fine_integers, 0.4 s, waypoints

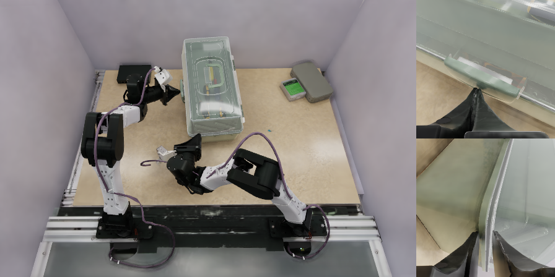R 319 53 108, 99 0 -16, 16 1 99, 14. L 524 135 143, 54 -82 -18, -84 -54 -7, 0. Camera -161 15 972, 48 -1 -88, -1 -100 0
31902,5265,10757,13130,13317,11277,1409,52352,13523,14323,17730,-10324,15377,0

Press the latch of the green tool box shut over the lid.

32172,5350,10760,13188,13395,11420,0,52503,12587,15421,17763,-10525,15557,0
